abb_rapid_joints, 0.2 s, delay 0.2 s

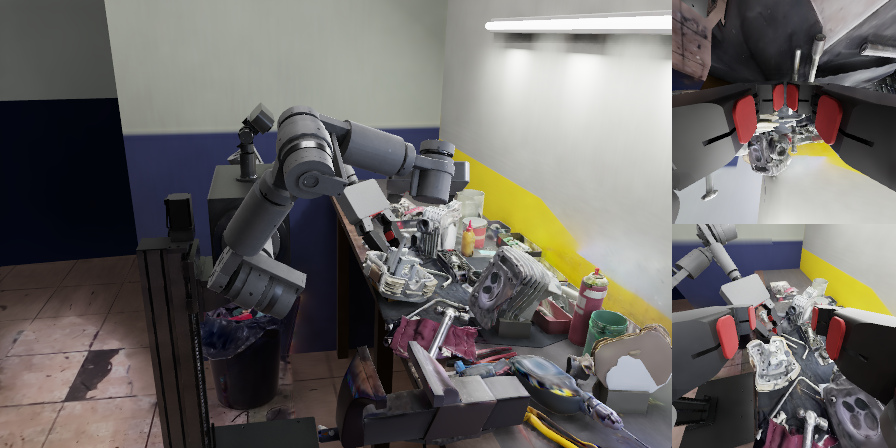R joints 59 69 104 84 41 59 -98, 521 -12 306, 21 86 -47, 97 -24 0, 106. L joints -26 38 8 -116 82 -56 -20, 526 170 29, 43 -48 -77, 76 65 1, 9. Torso joints 580. Base. Head 0 45. Camera 102 -1324 724, 14 93 -34, 99 -15 0
T_ROB_R: MoveAbsJ [59.1,68.7,104.1,84.0,41.3,59.4,-97.8], vmax, fine, tool0;
T_ROB_R: g_MoveTo 106.0;
T_ROB_L: MoveAbsJ [-26.2,37.5,8.3,-116.5,81.7,-56.0,-20.1], vmax, fine, tool0;
T_ROB_L: g_MoveTo 8.9;
Set_torso [580.4];
Set_base [0.0,0.0,0.0];
Set_head [0.0,45.0];

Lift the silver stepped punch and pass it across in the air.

T_ROB_R: g_MoveTo 105.8;
T_ROB_L: MoveAbsJ [-24.2,36.4,6.5,-115.7,79.9,-56.5,-15.1], vmax, fine, tool0;
T_ROB_L: g_MoveTo 11.8;
Set_head [0.0,45.1];
